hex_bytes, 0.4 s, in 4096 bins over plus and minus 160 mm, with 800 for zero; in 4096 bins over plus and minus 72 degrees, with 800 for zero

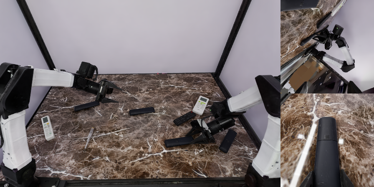R 231 648 390, -82 55 -16, -18 1 98, 37. L -107 502 532, 95 26 -17, 31 -75 59, 58. Camera 663, 0 68 74, 100 1 0

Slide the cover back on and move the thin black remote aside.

8367EC7E880A8078106477F68077FD7F97F4802637
